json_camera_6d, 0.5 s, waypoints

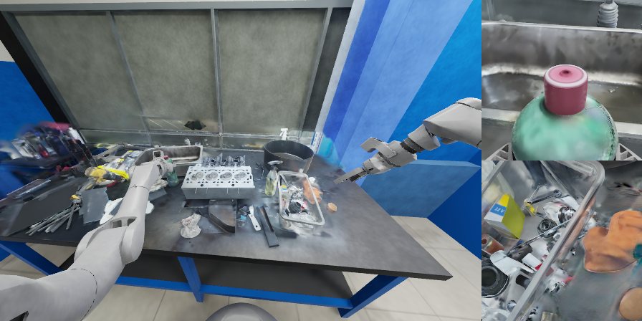R 498 96 643, -33 59 74, 91 -1 42, 119. L -492 36 914, -29 -3 96, 95 -15 28, 73. Base. Camera 665, 2 -86 -50
{"right": {"position": [0.498, 0.096, 0.643], "rotation": [-0.254, -0.809, 0.530, 0.910, -0.014, 0.415], "gripper": 0.119}, "left": {"position": [-0.492, 0.036, 0.914], "rotation": [-0.139, -0.988, -0.071, 0.947, -0.154, 0.281], "gripper": 0.073}, "base": [0.000, 0.000, 0.000]}

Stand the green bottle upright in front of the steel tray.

{"right": {"position": [0.498, 0.096, 0.643], "rotation": [-0.253, -0.808, 0.532, 0.909, -0.012, 0.416], "gripper": 0.119}, "left": {"position": [-0.492, 0.043, 0.918], "rotation": [-0.136, -0.989, -0.066, 0.948, -0.149, 0.281], "gripper": 0.066}, "base": [0.000, 0.000, 0.000]}
